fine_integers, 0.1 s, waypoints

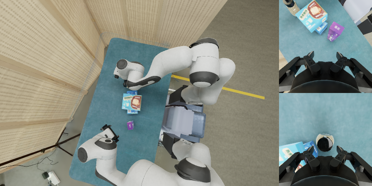R 576 -231 125, -2 0 -100, -8 -100 0, 85. L 572 198 210, -18 -24 -95, -80 60 0, 83. Camera 411 38 1092, 5 -18 -98, -98 -22 0
57646,-23149,12456,31354,-1308,-357,8493,57237,19825,21018,12826,-25565,1927,8342

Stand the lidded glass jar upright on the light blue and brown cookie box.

58072,-23078,12177,31382,-1241,-291,8460,57256,19825,21041,12757,-25655,1842,8319
